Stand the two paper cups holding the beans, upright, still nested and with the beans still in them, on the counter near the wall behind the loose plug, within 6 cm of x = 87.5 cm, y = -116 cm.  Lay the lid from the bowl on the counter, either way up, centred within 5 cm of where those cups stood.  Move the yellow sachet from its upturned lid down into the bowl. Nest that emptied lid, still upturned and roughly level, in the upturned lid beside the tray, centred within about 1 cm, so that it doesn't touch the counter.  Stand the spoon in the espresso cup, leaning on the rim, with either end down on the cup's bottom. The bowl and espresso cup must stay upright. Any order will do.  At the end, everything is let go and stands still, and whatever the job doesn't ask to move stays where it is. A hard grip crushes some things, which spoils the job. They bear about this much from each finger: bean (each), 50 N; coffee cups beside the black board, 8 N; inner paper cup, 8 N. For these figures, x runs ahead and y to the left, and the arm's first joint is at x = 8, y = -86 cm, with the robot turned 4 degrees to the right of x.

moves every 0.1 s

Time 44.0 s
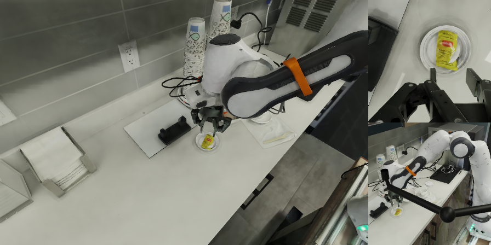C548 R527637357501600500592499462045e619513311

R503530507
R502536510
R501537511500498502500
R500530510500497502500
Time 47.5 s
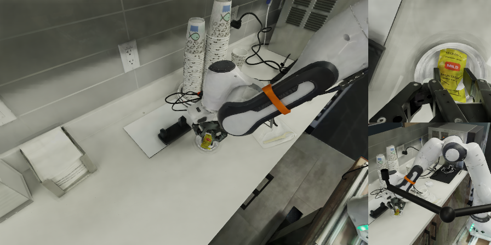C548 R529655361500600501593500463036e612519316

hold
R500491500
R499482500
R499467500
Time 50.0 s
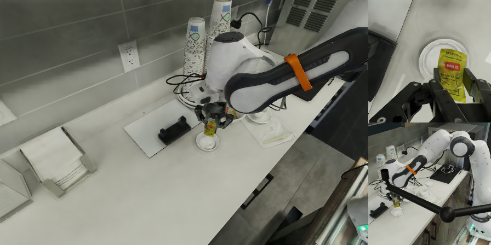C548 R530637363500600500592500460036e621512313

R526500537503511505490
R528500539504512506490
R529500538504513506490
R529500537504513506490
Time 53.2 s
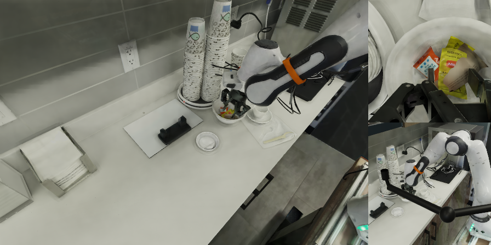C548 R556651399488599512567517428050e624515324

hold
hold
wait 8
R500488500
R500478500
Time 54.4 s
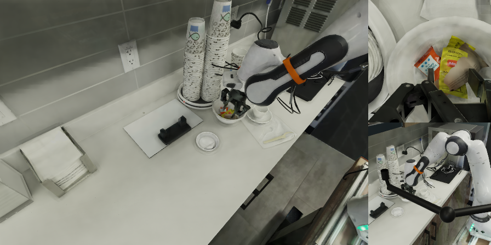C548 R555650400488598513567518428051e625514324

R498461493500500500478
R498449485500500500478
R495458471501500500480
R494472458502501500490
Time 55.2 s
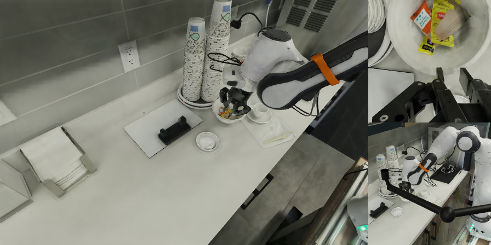C548 R548636382484597516567522429028e633506313

R493501452504502503500
R493500452504502503500
R493499454504502503500
R493499454504502503500
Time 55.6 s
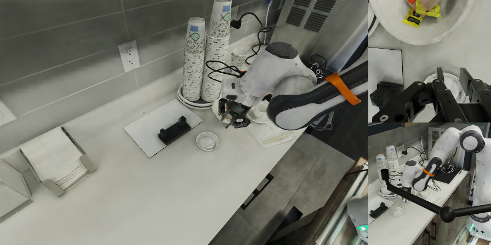C548 R544637369482596519567527430028e634505309

R493499457504502503500
R495499461504502503500
R496499468503502503500
R500499479502502503500
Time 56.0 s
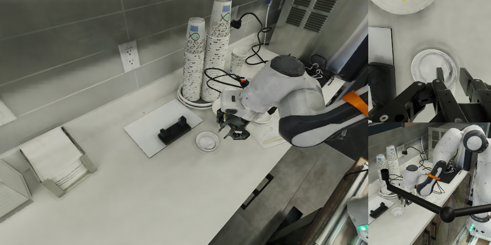C548 R540637357479595522566530431028e635504306

R501499484502502502500
R501499487502502502500
R501499487
R500499487
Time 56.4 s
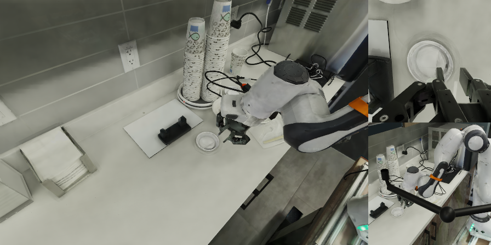C548 R539637353478595523565532431028e635504306

R501499488
R501499489
R501499490502501501500
R501499490
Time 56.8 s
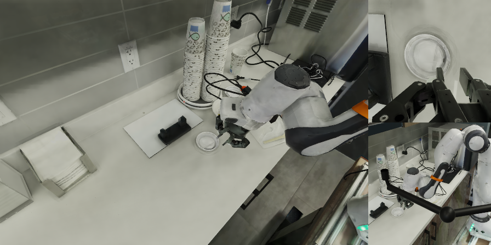C548 R538637350478595524565532431028e635504305

R502499493
R503499496
R504499498
R505499499
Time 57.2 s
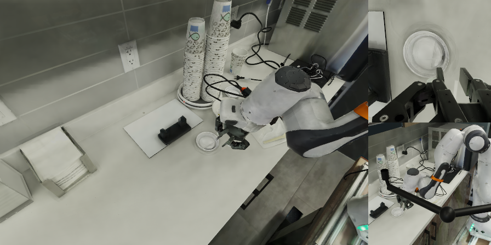C548 R538637349478594524565533431028e635504305

R504499499
R504499499
R502499498
hold
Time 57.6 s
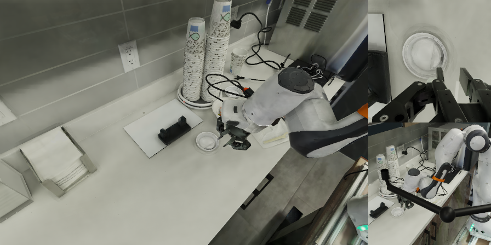C548 R539637349477594525564534431028e636503304

hold
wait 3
R497508503
R494516505
R491526508
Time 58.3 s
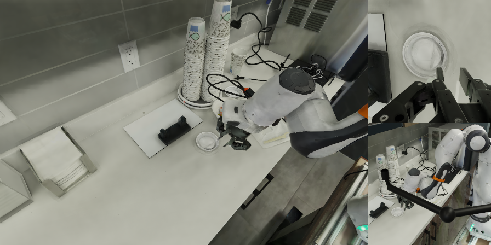C548 R539638349477594525564534431028e635504305

R489534510
R486536512
R485530512
R485526511
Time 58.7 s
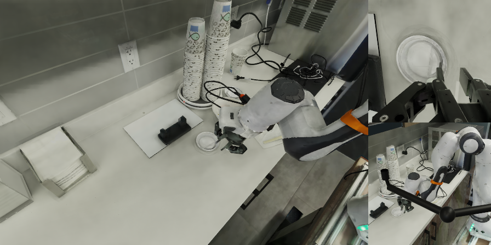C548 R538645350477594524564533431028e629506306

R486522510
R487520510
R489518509
R489517508
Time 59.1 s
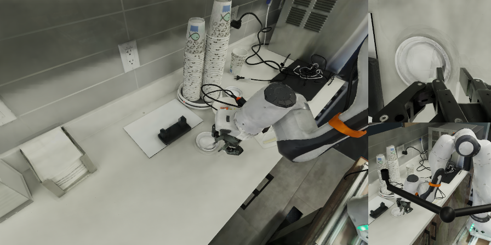C548 R536649352477594524564534431028e624509308

R490516508
R492515506
R495514505
R495512504
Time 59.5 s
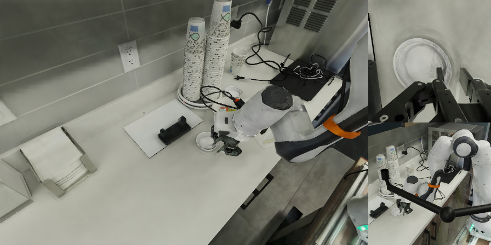C548 R536652352477594525564534431028e622510308

R495509504
R494508503
R494507503
R494507503
R494507503
R494506503
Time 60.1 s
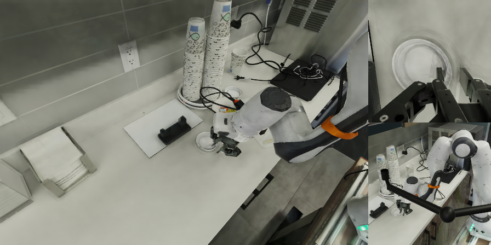C548 R536653352477594525564534431028e621511308

R495505503
R497503502
hold
hold
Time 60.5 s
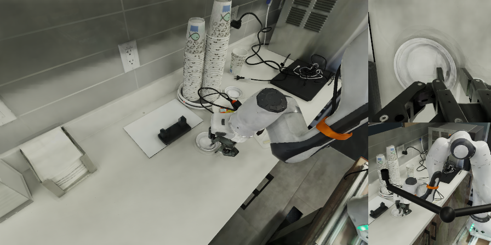C548 R534654353477594525564534431028e619512309

hold
hold
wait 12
R502500499500500500472
R502500499500500500472
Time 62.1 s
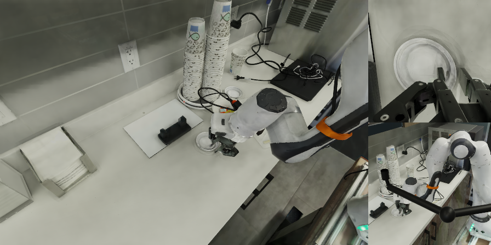C548 R535654353477594525564534431021e619512309

R502499499500500500474
R500498500500500501485
R498497501500500501492
R498497501500500501492
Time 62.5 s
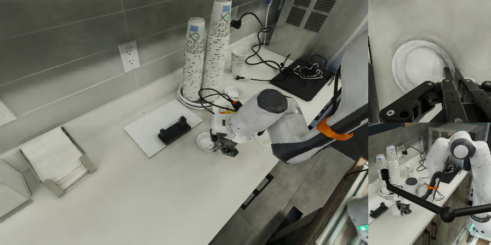C548 R535655353478594525564533431008e619512309

R498497501500500501492
R498497501
R498497501
R499498500
hold
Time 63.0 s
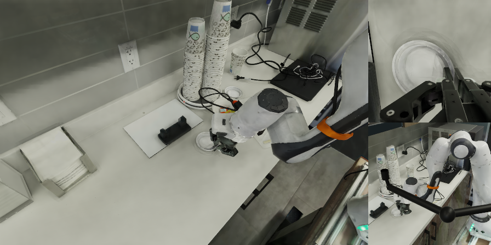C548 R535654353477594525564534431008e620511309

R500487500
R500475500
R503454501
R507438502
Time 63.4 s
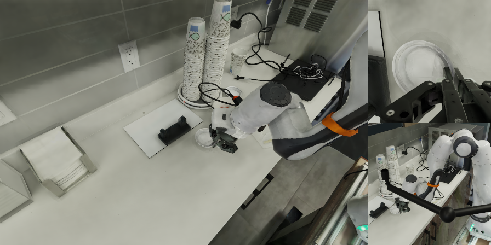C548 R533647354475593526563535431008e624509308

R519442510
R530452516500500498492
R539467521
R533483515499500497492
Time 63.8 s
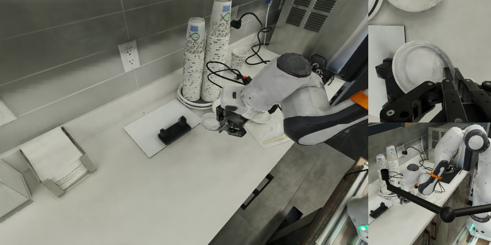C548 R539632360475593527562537430008e638503306

R533494516498500497492
R534500519498500497492
R538503525498500497492
R532502522
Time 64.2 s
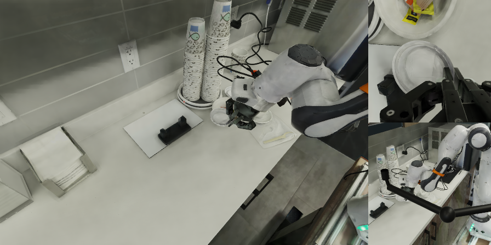C548 R548631366477594527561535429008e643502306

R532501523
R532500524499500500492
R534499527
R528499522
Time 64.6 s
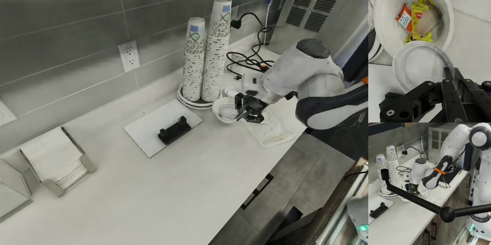C548 R558631374479594527560534428008e646501307

R528499523499500500492
R530499524
R533500528500500501492
R527500524
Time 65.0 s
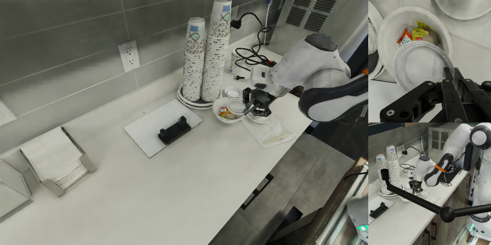C548 R566631382479594527559534427008e649501307

R529500525500500501492
R530500526
R533499529499500500492
R526499524
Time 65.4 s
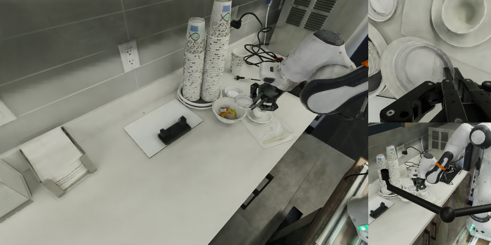C548 R576631390479594527558534426008e651501308

R522499529
R517499534500499500492
R516500542
R511501537
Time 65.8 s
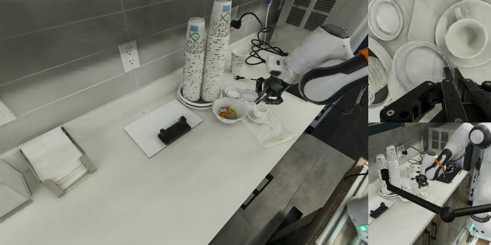C548 R582630398478594527557535425008e651501310

R502504541500499499492
R492506544
R486508550
R487509542
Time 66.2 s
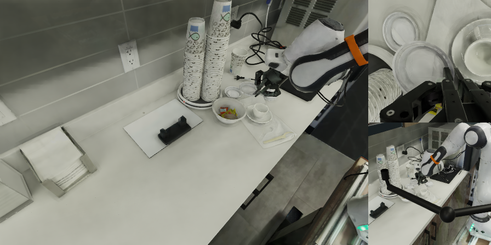C548 R582629409478593528556536425008e647502313

R483512543
R480513542
R478513541
R479514538
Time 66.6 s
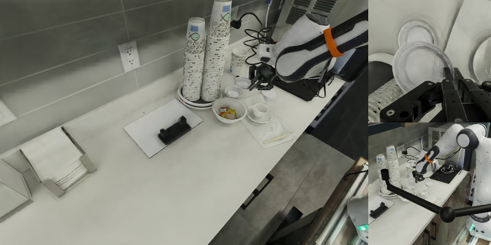C548 R579630420479593529556536426008e640506319

R483513528
R485516523
R486517518
R487517516
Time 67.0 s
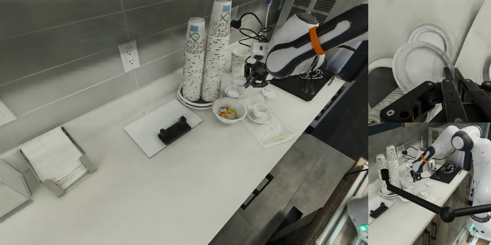C548 R576632426479593529557536426008e635509323

R488517514
R489516513
R490516512
R490515511
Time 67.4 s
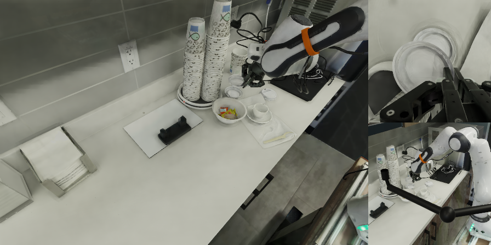C548 R575634429480594529557535426008e633511326

R490515510
R490514508
R491512506
R492511504
